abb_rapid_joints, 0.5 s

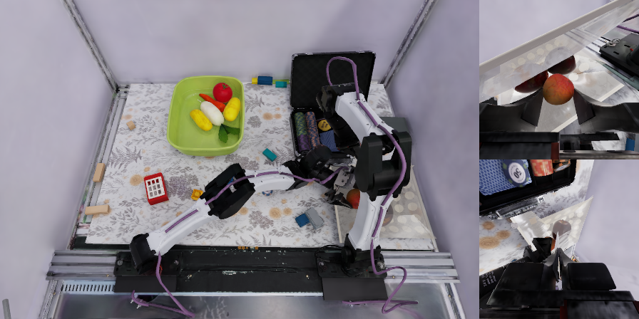R joints 9 113 95 -82 34 14, 315 -343 143, -4 -57 -82, -2 -82 57, 2. L joints -62 161 127 18 55 24, 209 -346 48, -46 -87 -16, -85 49 -19, 65. Camera -182 6 950, 51 2 -86, 1 -100 -2
T_ROB_R: MoveAbsJ [8.7,113.3,95.4,-82.0,34.1,14.2], vmax, fine, tool0;
T_ROB_R: g_MoveTo 1.7;
T_ROB_L: MoveAbsJ [-61.8,160.8,126.6,17.5,55.4,24.2], vmax, fine, tool0;
T_ROB_L: g_MoveTo 64.5;

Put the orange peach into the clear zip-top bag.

T_ROB_R: MoveAbsJ [8.6,113.4,95.5,-82.5,34.1,14.3], vmax, fine, tool0;
T_ROB_R: g_MoveTo 0.0;
T_ROB_L: MoveAbsJ [-64.5,164.6,128.0,27.4,59.2,20.1], vmax, fine, tool0;
T_ROB_L: g_MoveTo 54.8;
